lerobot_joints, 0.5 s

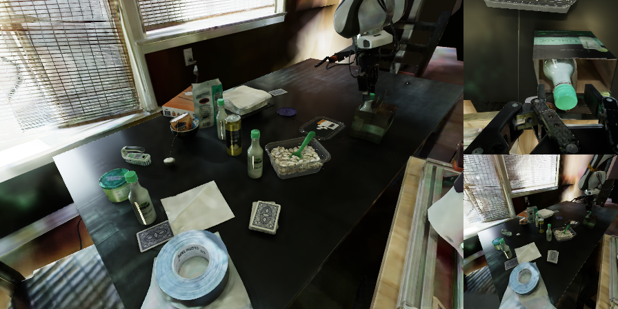R joints -22 25 -30 -122 0 132 135, 293 -435 159, -29 2 -96, -9 -100 0, 51. Camera 186 503 520, 51 -63 -59, -80 -60 -5
{"j1.pos": -22.2, "j2.pos": 25.2, "j3.pos": -29.7, "j4.pos": -121.6, "j5.pos": 0.0, "j6.pos": 132.0, "j7.pos": 135.4, "grip.pos": 58}

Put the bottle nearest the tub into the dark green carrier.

{"j1.pos": -20.9, "j2.pos": 20.7, "j3.pos": -31.2, "j4.pos": -121.7, "j5.pos": -2.2, "j6.pos": 127.3, "j7.pos": 136.1, "grip.pos": 68}
